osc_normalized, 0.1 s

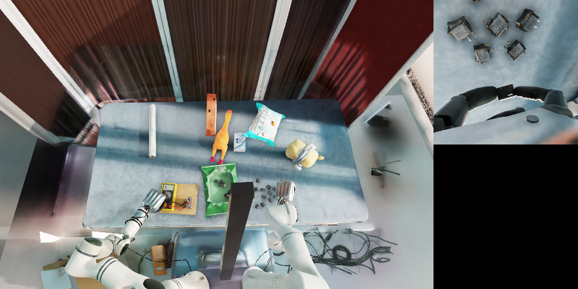R 411 -326 40, 21 -28 -94, 97 -4 23, 20, tips 5 97 110, -8 118 141, -16 79 91, -33 80 78, -49 78 65. L 376 281 40, -3 -27 -96, 92 -39 9, 0, tips -14 100 106, 5 105 142, 11 79 90, 26 80 78, 42 87 67. Camera 51 23 1303, 45 -2 -89, -5 -100 -1

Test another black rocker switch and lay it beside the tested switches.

[-0.009, 0.001, -0.044, 0.002, 0.005, 0.001, 1.00, 0.000, 0.000, 0.000, 0.000, 0.000, 0.000, 0.000, 0.000, 0.000, 0.000, 0.000, 0.000, 0.000, 0.000, 0.000, 0.000, 0.000, 0.000, 0.000, 0.000, 0.000, 1.00, 0.000, 0.000, 0.000, 0.000, 0.000, 0.000, 0.000, 0.000, 0.000, 0.000, 0.000, 0.000, 0.000, 0.000, 0.000]
